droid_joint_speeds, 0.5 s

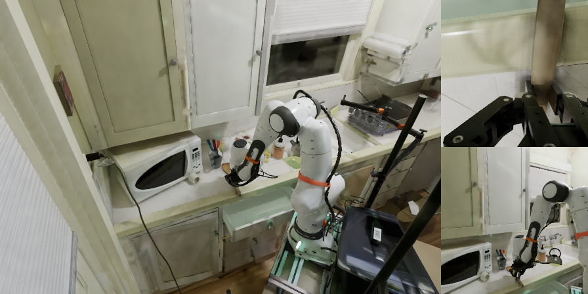R joints -25 18 2 -146 -24 171 46, 447 -172 14, 11 -12 -99, 72 70 0, 21. Camera -9 792 1095, 40 -69 -60, -87 -50 0

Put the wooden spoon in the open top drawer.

[0.00, -0.56, 0.08, -0.26, 0.29, -0.40, 0.17, 1.00]
